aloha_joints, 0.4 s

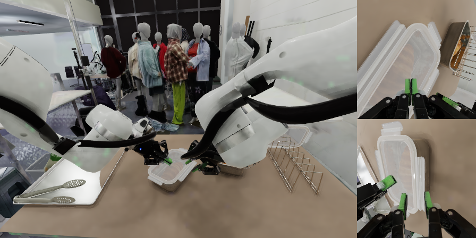R joints 30 -7 15 -145 95 170 -12, 412 -55 99, 36 58 -73, -38 -62 -68, 27. L joints -29 3 -6 -135 -76 152 18, 464 40 77, 15 -66 -74, 17 -72 68, 0. Camera -42 -42 504, 91 6 -42, 4 -100 -5
[-0.507, 0.056, -0.097, -2.358, -1.318, 2.656, 0.312, 0.00, 0.527, -0.129, 0.263, -2.534, 1.657, 2.972, -0.213, 0.33]

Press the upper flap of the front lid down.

[-0.509, 0.068, -0.099, -2.355, -1.320, 2.663, 0.317, 0.01, 0.530, -0.050, 0.263, -2.491, 1.784, 2.991, -0.349, 0.00]
